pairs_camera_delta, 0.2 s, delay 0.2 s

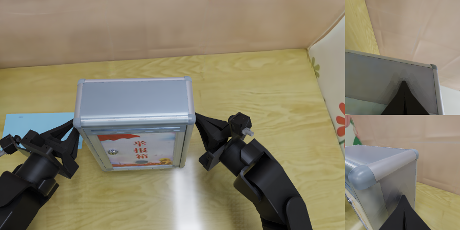R 46 5 569, -66 -65 38, 75 -55 37, 0. L -187 15 557, 43 -76 50, -9 -58 -81, 0. Camera 764, 5 -37 -93

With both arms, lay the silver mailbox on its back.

R: position x=-17 y=+53 z=-45 rotation rx=+1.4 ry=-1.9 rz=-2.9 | L: position x=+31 y=+46 z=-42 rotation rx=+0.8 ry=+3.4 rz=+4.0 grip=+1
